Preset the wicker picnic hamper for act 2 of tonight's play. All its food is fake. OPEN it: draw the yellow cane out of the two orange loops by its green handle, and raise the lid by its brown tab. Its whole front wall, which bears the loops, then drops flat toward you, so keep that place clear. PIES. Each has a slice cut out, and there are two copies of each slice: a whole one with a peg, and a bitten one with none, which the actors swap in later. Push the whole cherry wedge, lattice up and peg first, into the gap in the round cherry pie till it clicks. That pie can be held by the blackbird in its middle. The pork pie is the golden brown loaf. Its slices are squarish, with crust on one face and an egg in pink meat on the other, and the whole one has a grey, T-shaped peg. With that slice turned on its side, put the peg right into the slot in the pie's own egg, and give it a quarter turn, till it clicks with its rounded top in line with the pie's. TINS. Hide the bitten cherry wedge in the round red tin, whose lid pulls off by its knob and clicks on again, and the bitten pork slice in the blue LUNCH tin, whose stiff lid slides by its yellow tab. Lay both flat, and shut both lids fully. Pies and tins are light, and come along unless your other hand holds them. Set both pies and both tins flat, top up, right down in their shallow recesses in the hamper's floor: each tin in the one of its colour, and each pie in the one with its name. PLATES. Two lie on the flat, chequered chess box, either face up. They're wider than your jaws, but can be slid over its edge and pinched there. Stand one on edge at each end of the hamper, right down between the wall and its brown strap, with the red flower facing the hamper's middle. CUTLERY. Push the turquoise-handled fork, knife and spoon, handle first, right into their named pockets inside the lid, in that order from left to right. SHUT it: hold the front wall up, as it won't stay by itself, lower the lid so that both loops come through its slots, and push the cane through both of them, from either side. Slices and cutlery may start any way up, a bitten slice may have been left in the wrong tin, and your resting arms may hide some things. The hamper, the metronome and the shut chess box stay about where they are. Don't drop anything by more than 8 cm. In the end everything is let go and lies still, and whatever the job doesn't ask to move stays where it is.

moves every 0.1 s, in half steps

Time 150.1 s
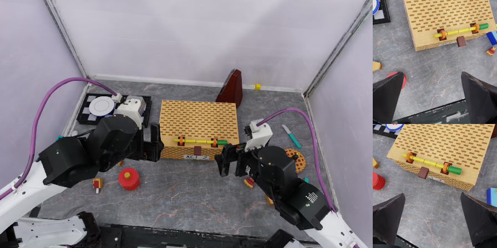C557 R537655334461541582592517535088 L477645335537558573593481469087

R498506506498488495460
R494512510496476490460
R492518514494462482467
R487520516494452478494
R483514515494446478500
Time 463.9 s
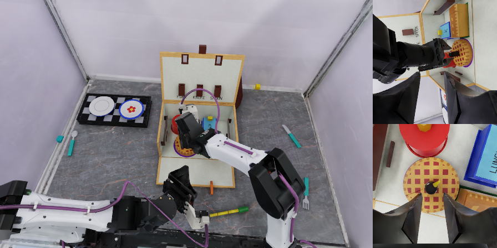C557 R508704373484573566597500523035 L506671322566534567486593467036

R496458505507502503500
R498474504506502502500
R502496501
R503510499
R503512499
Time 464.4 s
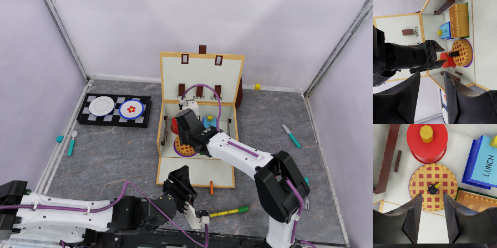C557 R507698374483570569597501522035 L506671322566534567486593467036

R501512498
R501512498
R501512498
R501512498
R501512498
R501512498
R501512498
R501512498 L471498507491492496540
R501510498 L441494512483486495540
R501510498 L434494512480484496538
R501510498 L420500516472480495511
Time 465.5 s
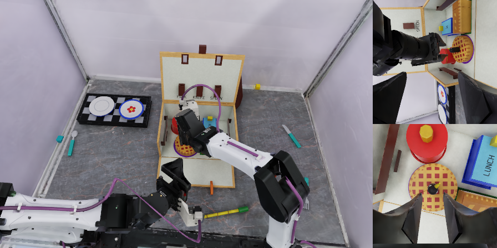C557 R507699374483570569597501522035 L500667322565533568493592462081

R501508498 L414514519465478496507
R501506498 L419524518465478501500
L417518524461478495500
L419516529459478489500
L434520523466484493500
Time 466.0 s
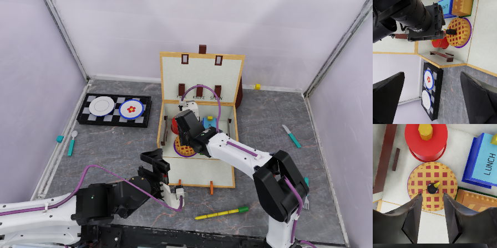C557 R507700373484571568597501522035 L485665329559540570507584446084

L438518529465484490500
L446520532464486487500
L455522529467488491500
L454520537467488486500
L462520539466490484500
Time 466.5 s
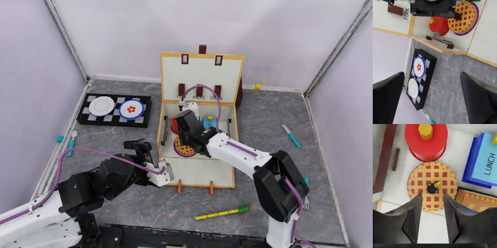C557 R507700373484571568597501522035 L474665337554545571522574436084

L466520540469490485500
L468522545469488485500
L476530548468492484500
L473532554468490484500
L472534562468488483500
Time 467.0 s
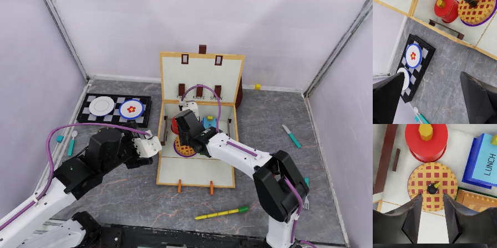C557 R507700373484571569597501522035 L464667350548551571538561431084

L479532561471490481500
L481530568472488480500
L491520553479492483500
L495518554482492482500
L493520558482490482500
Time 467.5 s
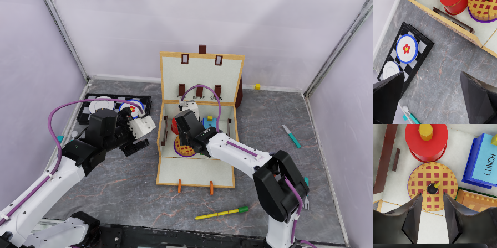C557 R507700373484571569597501522035 L459672362545558568548548427084

L484526576478484480500
L485526561481486483500
L490528561481488483500
L492528562481488483500
L489532578479486483500
